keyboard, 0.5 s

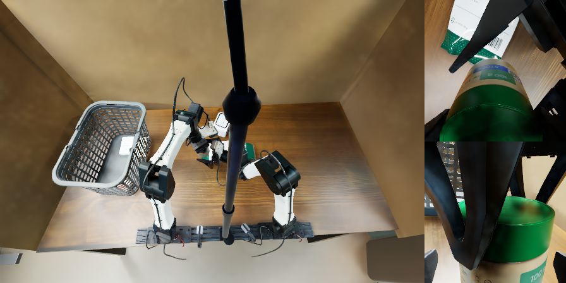R -59 838 478, -94 4 33, 32 -18 93, 102. L -70 802 483, 20 97 12, 48 1 -88, 66. Camera 993, -2 85 53, 100 2 0

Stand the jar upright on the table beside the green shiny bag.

R> f1 L> x41
